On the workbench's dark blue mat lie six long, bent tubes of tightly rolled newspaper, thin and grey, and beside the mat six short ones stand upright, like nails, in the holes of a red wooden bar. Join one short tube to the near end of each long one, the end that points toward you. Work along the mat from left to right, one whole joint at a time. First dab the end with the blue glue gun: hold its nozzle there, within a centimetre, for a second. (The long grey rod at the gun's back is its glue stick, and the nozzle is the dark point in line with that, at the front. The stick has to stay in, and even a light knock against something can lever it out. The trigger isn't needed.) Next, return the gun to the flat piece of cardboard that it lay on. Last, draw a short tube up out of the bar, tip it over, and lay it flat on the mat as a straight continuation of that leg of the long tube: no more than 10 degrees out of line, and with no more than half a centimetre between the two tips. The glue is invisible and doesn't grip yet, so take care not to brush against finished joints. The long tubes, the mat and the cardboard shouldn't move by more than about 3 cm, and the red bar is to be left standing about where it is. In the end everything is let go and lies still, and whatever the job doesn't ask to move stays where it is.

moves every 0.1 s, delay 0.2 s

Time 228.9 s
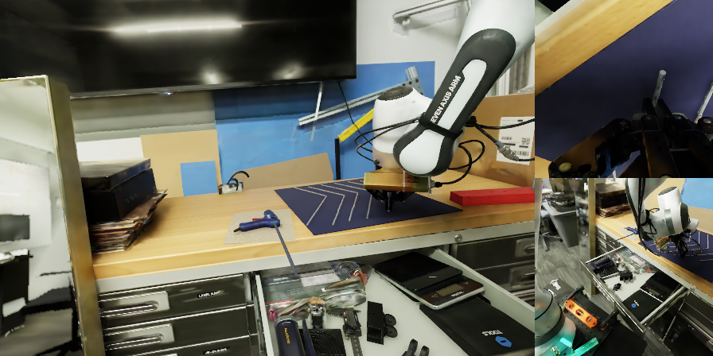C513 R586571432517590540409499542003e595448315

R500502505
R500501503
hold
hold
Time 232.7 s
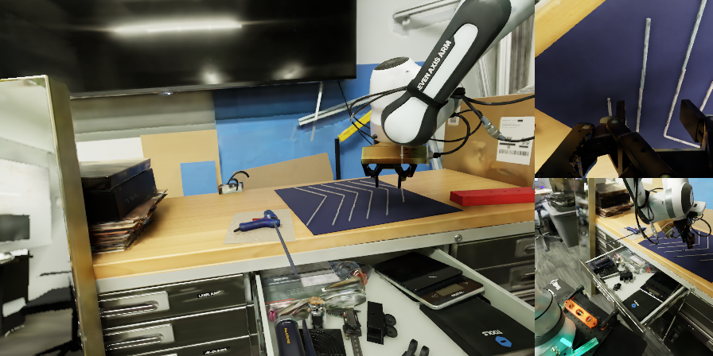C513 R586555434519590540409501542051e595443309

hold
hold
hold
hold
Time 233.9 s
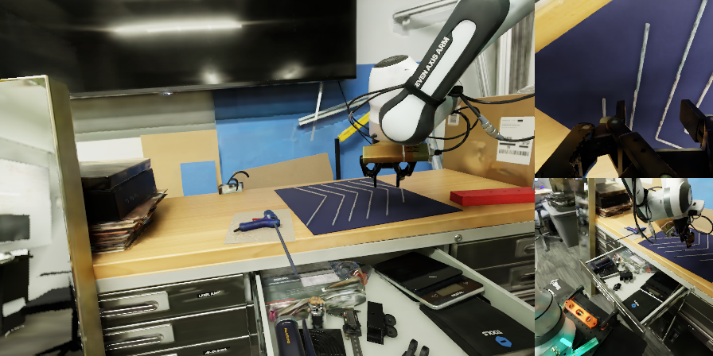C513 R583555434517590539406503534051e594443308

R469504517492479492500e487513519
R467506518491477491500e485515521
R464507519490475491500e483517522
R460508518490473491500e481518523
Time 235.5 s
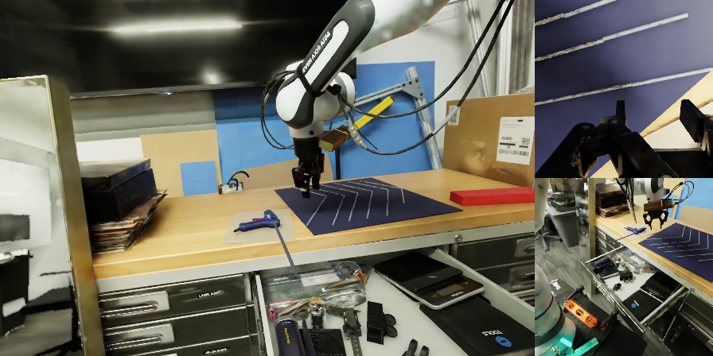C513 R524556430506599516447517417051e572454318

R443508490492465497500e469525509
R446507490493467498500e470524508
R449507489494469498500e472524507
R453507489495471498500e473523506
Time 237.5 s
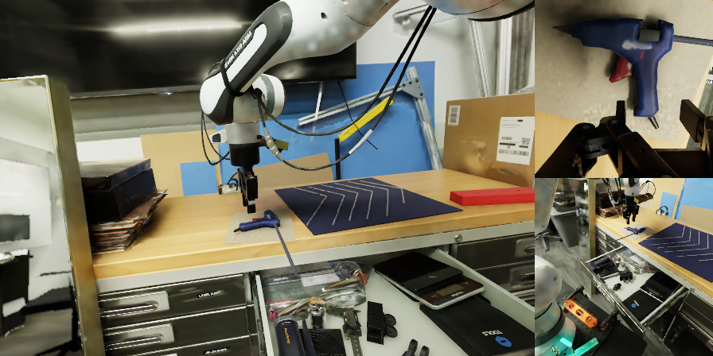C513 R485559414500600500528500404051e554465319

R502498500
R502499499
R502500499
R501500498
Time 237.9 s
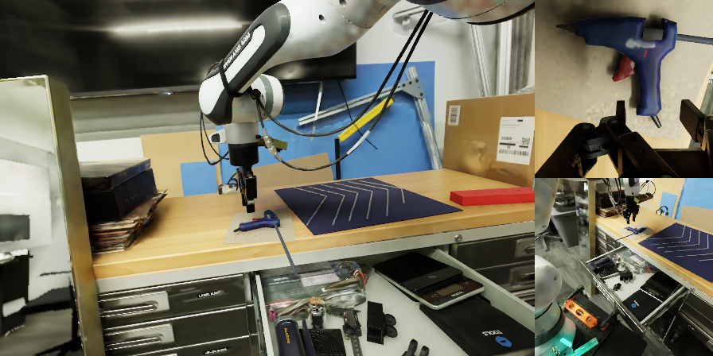C513 R485559414500600500528500404051e553466319

R501500498
R501500498
R501500498
R501500498
R501510498
R500519497
R499528498
R497534500
R496531502
R496526503
R496519503
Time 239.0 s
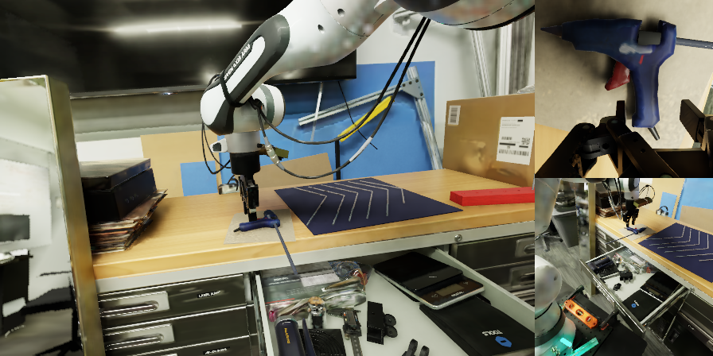C513 R486566413501600498528498404051e553467320

R496515503
R496510503
R496506503
R496504504
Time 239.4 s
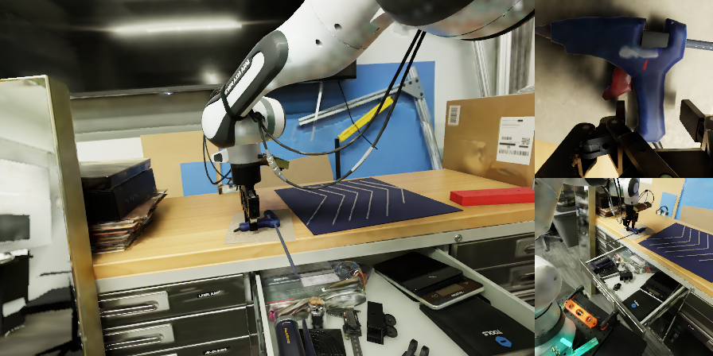C513 R486571413501600498528498404051e552469321

R496503504
R496503503502500501460
R496503503502500501460
R497503503501500501460
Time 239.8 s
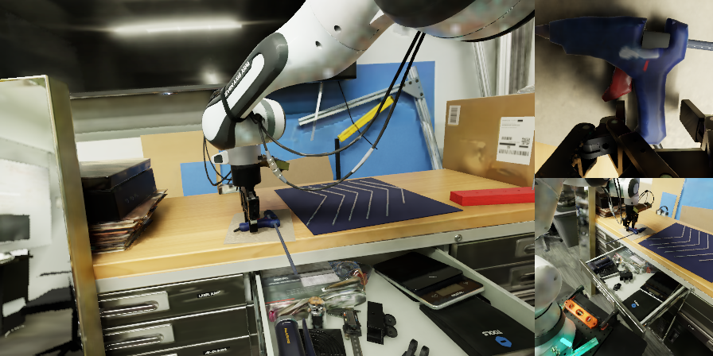C513 R485572413501600498528498404049e552470321

R498503502501500501462
R499502501500500500469
R499502501500500500469
R499502501500500500469
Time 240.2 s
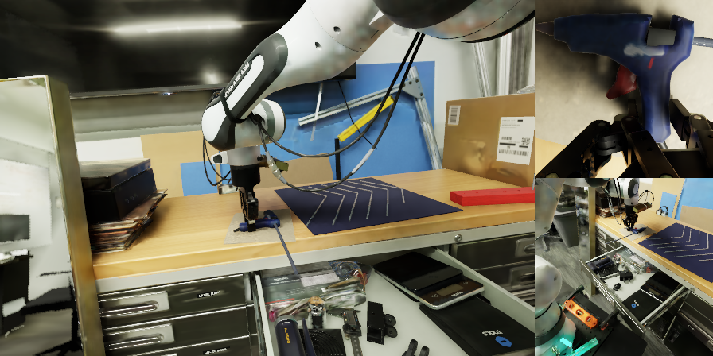C513 R485572414501600500528499404031e552470321

R499502501
R499502501
R499502501
R499502501
R499493501
R499483501
R499470501
R500458501
R503460500
R506466497
R507475495
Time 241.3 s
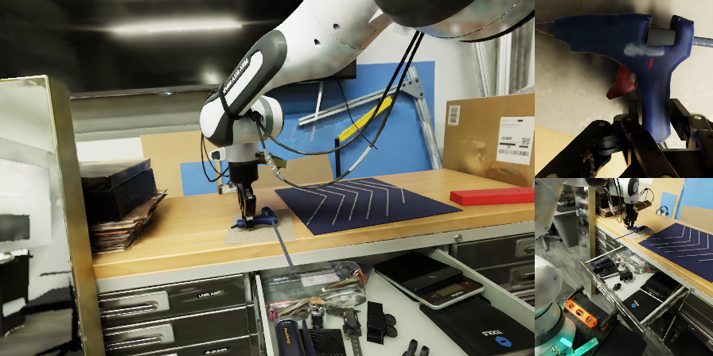C513 R483569415499600501528501404031e552470321

R507481495
R507484495
R507484495
R506485496
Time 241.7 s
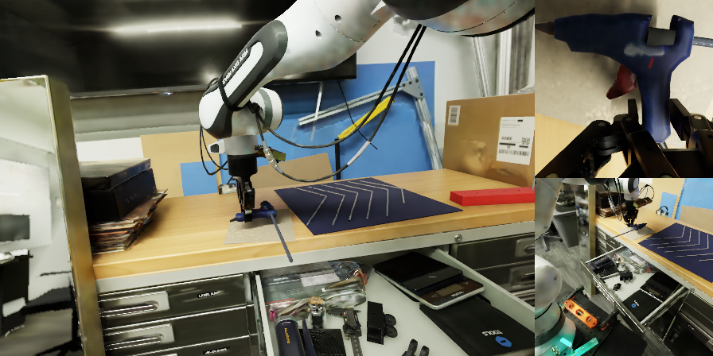C513 R483565415499600501528501404031e552468320

R505488497
R503493498
R502499499
R501503499
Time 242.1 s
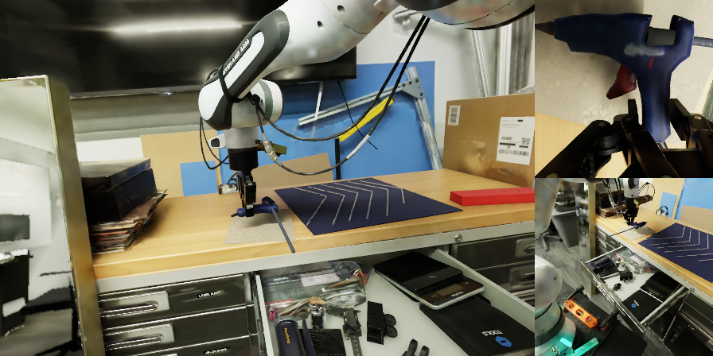C513 R484561414500600500528500404031e553467320

R500504499
R500504499
R500503500
R499503500
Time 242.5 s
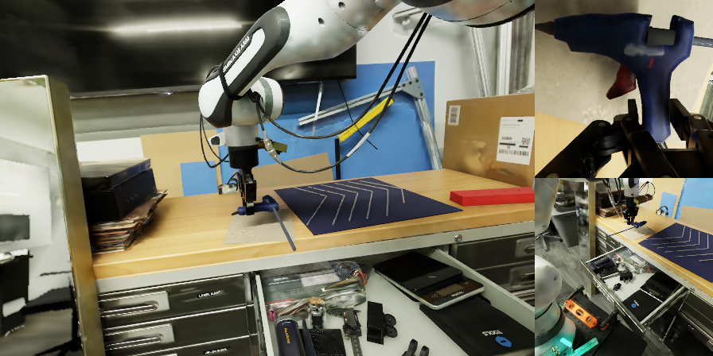C513 R485560414501600499528499404031e553466320

R499502501
R499501501
R499501501
R499501502
R510500502
R521499502499500501490
R535497502497500500490
R546494501496499500490
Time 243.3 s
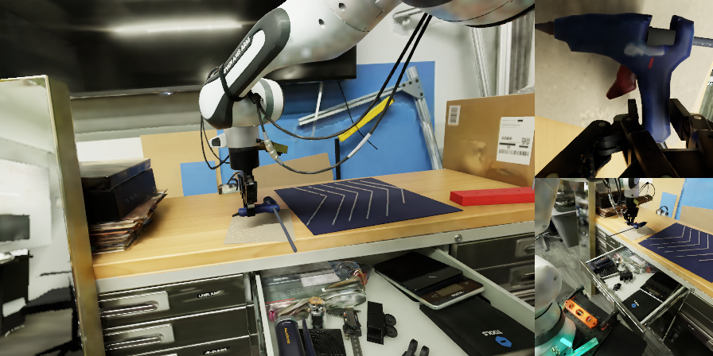C513 R486561414501600499527499404031e554466320

R547491499495498501490
R548490495494498501490
R547490492493498501490
R546490489493497501490
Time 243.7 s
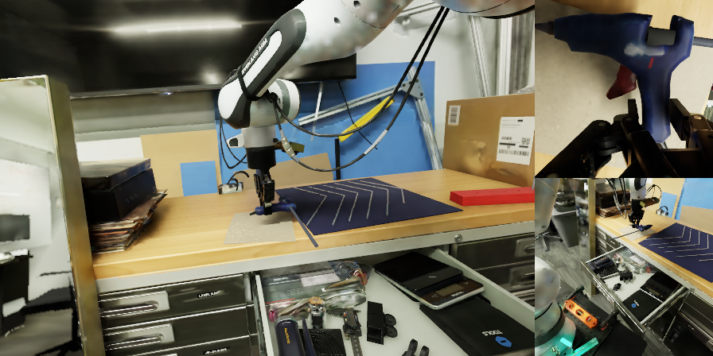C513 R498562417502600497525496403031e558464321

R546490489492497502490
R546489489492498502490
R546489490492498502490
R546489490492498502490
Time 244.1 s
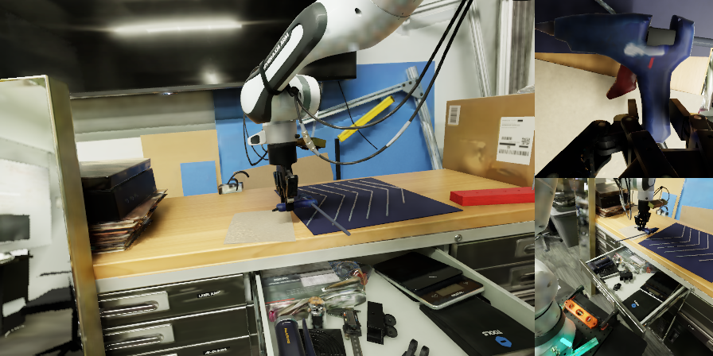C513 R513561417504600492526491404031e564460321

R546490491492498503490
R544490491493498503490
R545490491493498503490
R545490491493498503490
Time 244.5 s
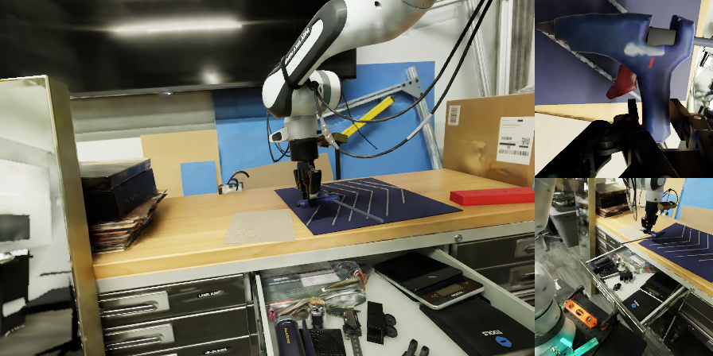C513 R528560417506599486525485404031e569458321

R543489491492498503490
R543489492492498503490
R543489493493498503490
R541489494493498504490
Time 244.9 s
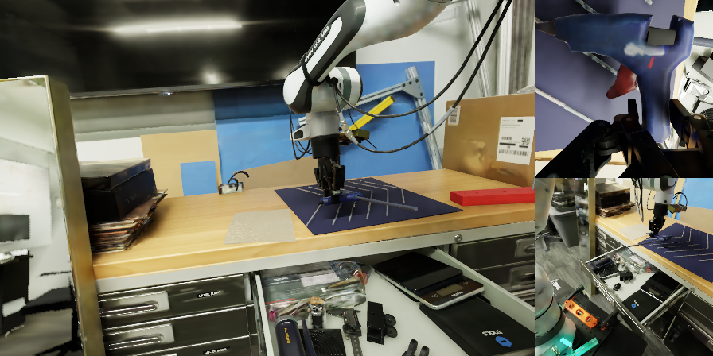C513 R543559417507598481525480405031e573456321

R542489495493498504490
R542489495493498504490
R541489496493499504490
R540489498493499504490
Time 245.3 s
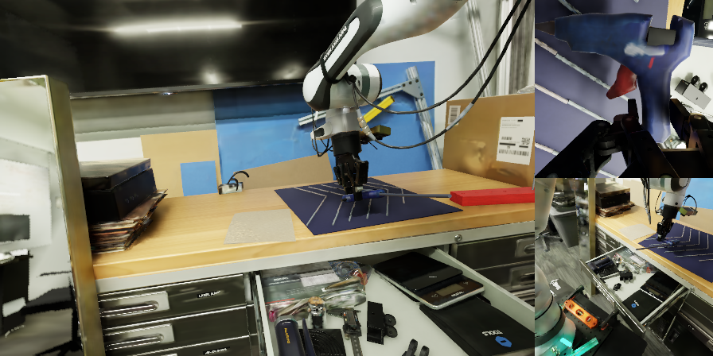C513 R558558417508597475525474407031e578456322

R540488499494498504490
R539488501494498504490
R540490502494498503490
R540492503494498503490
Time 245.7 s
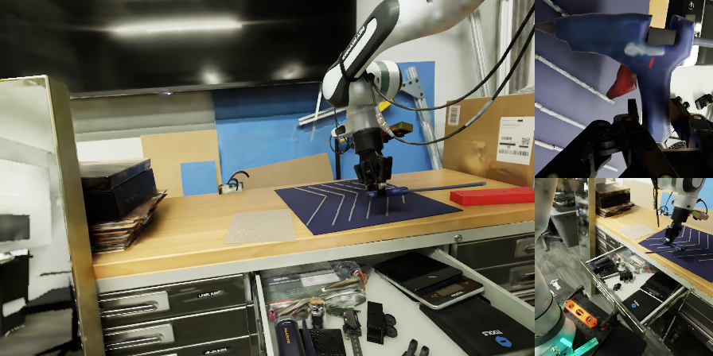C513 R572557416508595470524469408031e582456323

R538494505494498503490
R526496506495498503490
R518505506496497502490
R512510506497497502490
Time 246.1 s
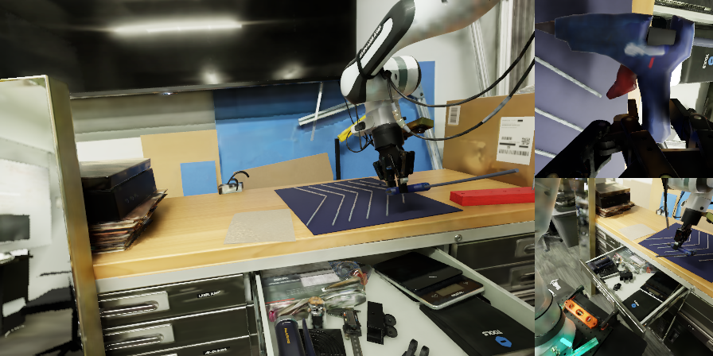C513 R586555415508594465524465409031e585457324

R509513505497497502490
R508511505497497502490
R505510506498497502490
R503508507499497502490
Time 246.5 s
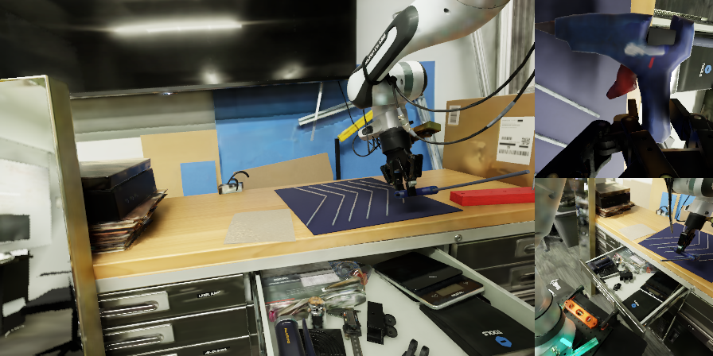C513 R590558415508593463524462410031e587459326

R501507507500497502490
R500507507500497502490
R500505508501497502490
R500506508501497502490
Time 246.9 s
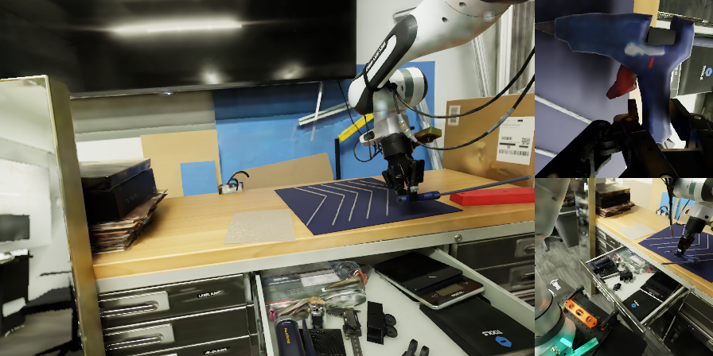C513 R591561415508592461524461411031e587461327

R500507508501497502490
R500506508501497502490
R500505507501497503490
R500502507501497503490
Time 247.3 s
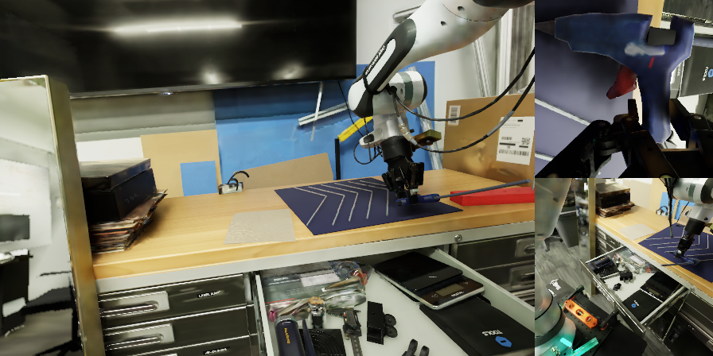C513 R591563415508592461524461411031e587461328

R500501507501497503490
R500500507501498502490
R500500507501498502490
R500500506
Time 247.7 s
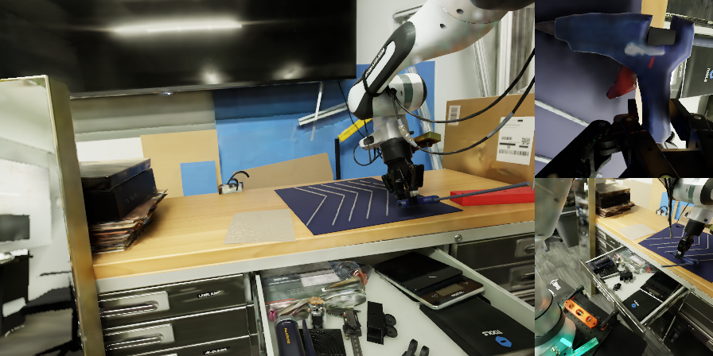C513 R591564415508592461524461411031e587462328

R499500505
R497500503
R496500502
R497500500
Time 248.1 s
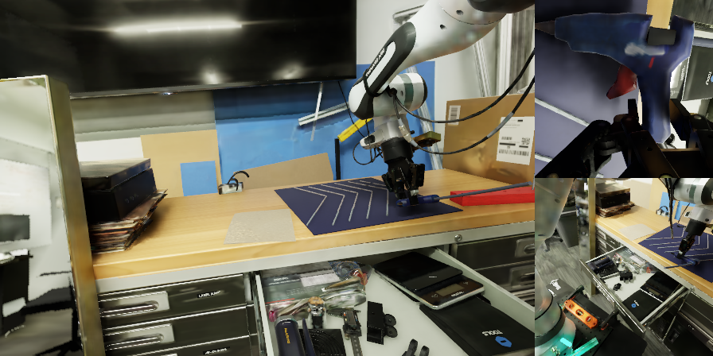C513 R592564416508592462526462412031e587462329

R498500499
hold
hold
hold
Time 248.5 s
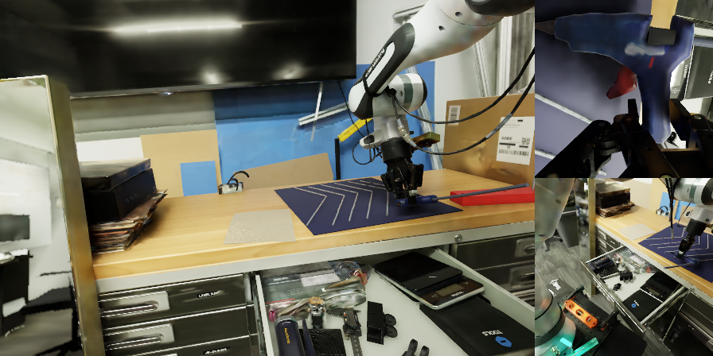C513 R591564417507592462526462411031e587463329

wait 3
R500489499
R500480499
R487468498501500501490
R474460497502500501490
R460468495503500501490
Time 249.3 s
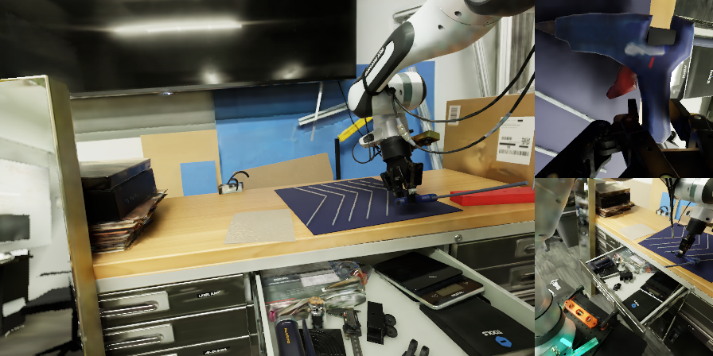C513 R591563417507593463526462411031e586462329

R453479493504501500490
R451491492504502500490
R451500490504502500490
R453504491505502500490
